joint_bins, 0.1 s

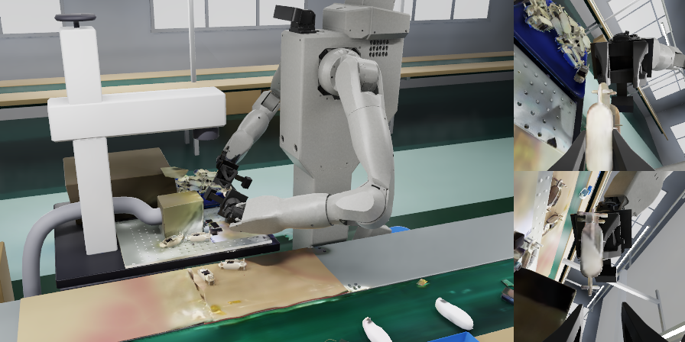R joints 11 -57 35 114 90 16 -32, 347 -92 144, 30 95 -4, -40 17 90, 30. L joints 11 43 -49 -100 68 37 49, 358 -11 118, -20 -98 -8, -52 4 85, 20. Camera 898 1690 870, -33 -88 -34, -94 35 0

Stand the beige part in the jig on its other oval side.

132 125 126 129 126 125 128 90 129 129 127 127 126 128 128 42
